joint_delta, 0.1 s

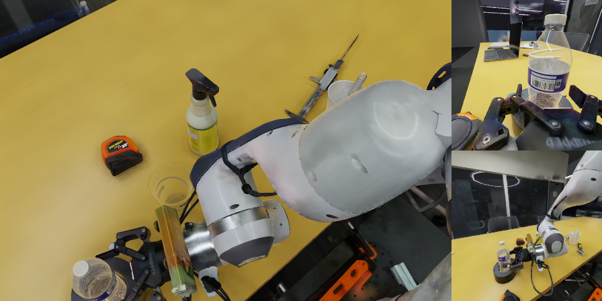R joints 16 9 19 -148 139 120 11, 392 433 92, 33 93 -16, 94 -33 1, 88. Camera 128 352 829, 41 -31 -86, -60 -80 0

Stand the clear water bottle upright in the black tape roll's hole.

R483442487445467481526499
